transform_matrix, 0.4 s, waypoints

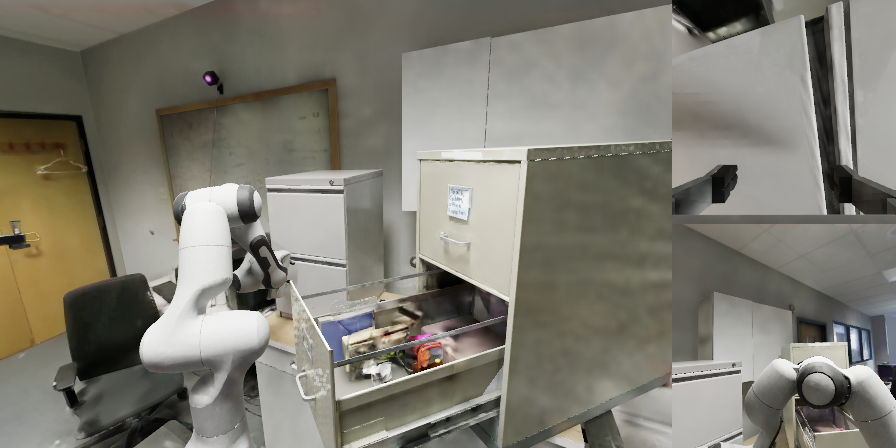R 611 314 277, 98 -6 -21, 20 -15 97, 76. Camera -338 -563 783, 81 54 -23, 54 -84 -5
matrix: 0.088 0.197 0.977 0.611 0.987 -0.149 -0.059 0.314 0.134 0.969 -0.207 0.277; gripper: 0.076

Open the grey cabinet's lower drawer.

matrix: -0.094 0.116 0.989 0.603 0.996 0.017 0.092 0.369 -0.006 0.993 -0.117 0.275; gripper: 0.078
